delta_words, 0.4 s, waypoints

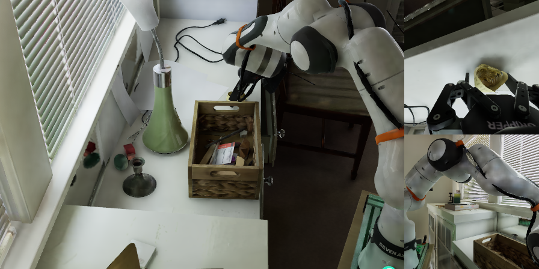R 118 996 1415, -31 93 18, -44 3 -90, 77. Camera 1004, 0 63 77, 100 0 0

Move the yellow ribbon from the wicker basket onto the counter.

R left 1 up 2 near 1 tipaway 0 open 1
